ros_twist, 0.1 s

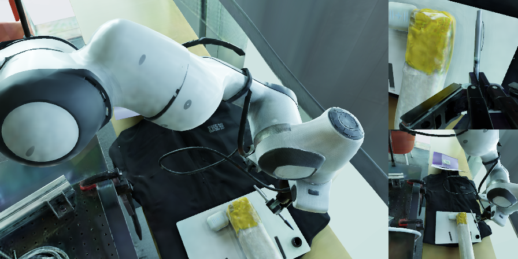R 698 -92 100, -14 2 -99, 96 26 -13, 8. Camera 388 -301 862, 22 55 -81, 93 -37 0

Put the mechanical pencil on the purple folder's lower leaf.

twist: {linear: {x: -0.002, y: 0.002, z: -0.008}, angular: {x: -0.02, y: 0.02, z: -0.01}}
gripper: {position: 0.000}
